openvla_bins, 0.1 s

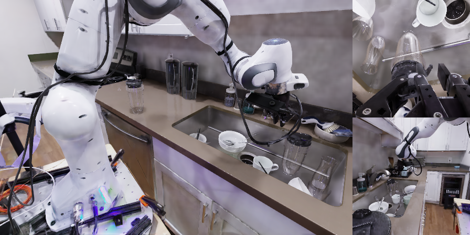R 435 19 718, 37 75 55, -46 -37 81, 26. Camera 480, -1 -88 -47

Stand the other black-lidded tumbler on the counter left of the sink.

139 131 127 129 130 129 76
